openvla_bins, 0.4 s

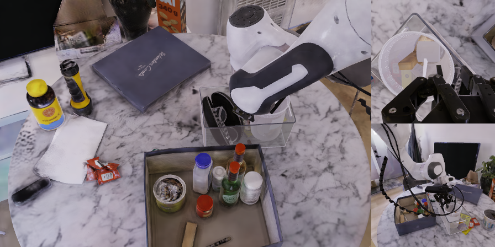R 185 -30 1026, 20 52 83, -64 71 -29, 36. Camera 953, 0 -61 -79

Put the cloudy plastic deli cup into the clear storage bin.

126 104 96 127 128 129 231
